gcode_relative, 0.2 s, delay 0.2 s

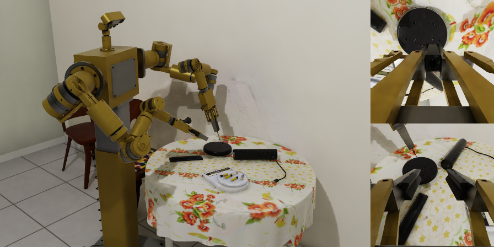R 406 104 147, 52 65 -56, 78 -62 0, 48. L 437 265 137, 29 11 -95, 22 96 18, 0. Camera 929 -1620 875, -32 88 -34, 94 34 0

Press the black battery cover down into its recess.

T1 G91 G1 X-1.2 Y-17.6 Z6.2 A0.0 B0.1 C-1.2 S49.7
T2 G91 G1 X-17.1 Y13.0 Z-7.5 A0.9 B-10.0 C10.7 S0.0
